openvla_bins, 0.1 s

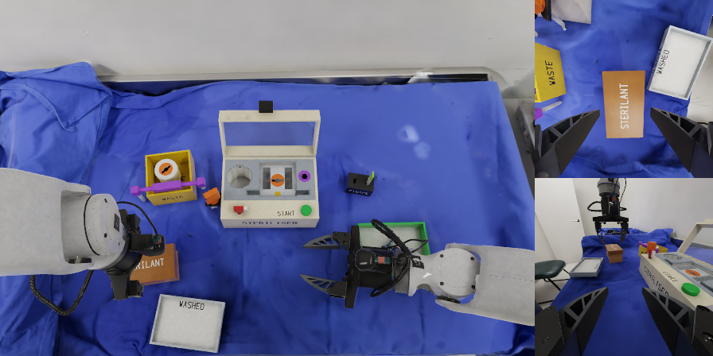R 78 161 746, -95 -4 31, 16 -92 37, 52. L -242 160 732, 1 37 93, 15 92 -37, 88. Camera 825, 0 -37 -93

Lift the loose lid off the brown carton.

128 128 128 128 128 128 147 128 130 133 128 128 128 250
